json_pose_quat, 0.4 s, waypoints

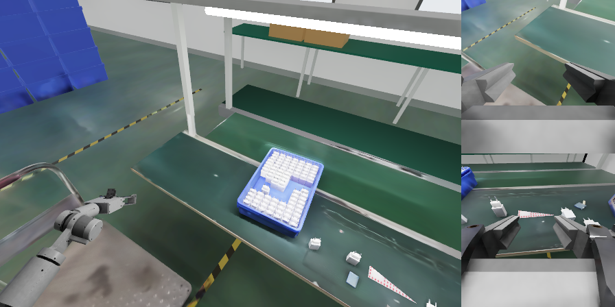R 264 -521 115, 67 -56 -49, -64 -77 0, 55. L 689 473 161, 74 -1 -67, -1 -100 0, 74. Base. Camera 105 -1 956, 74 1 -68, 1 -100 0
{"right": {"position": [0.264, -0.521, 0.115], "rotation": [0.172, 0.814, -0.292, 0.473], "gripper": 0.055}, "left": {"position": [0.689, 0.473, 0.161], "rotation": [0.001, 0.914, -0.005, 0.405], "gripper": 0.074}, "base": [0.000, 0.000, 0.000]}

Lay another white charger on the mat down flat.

{"right": {"rotation": [0.171, 0.814, -0.291, 0.472], "gripper": 0.058}, "left": {"position": [0.688, 0.473, 0.161]}, "base": [0.019, -0.001, 0.038]}
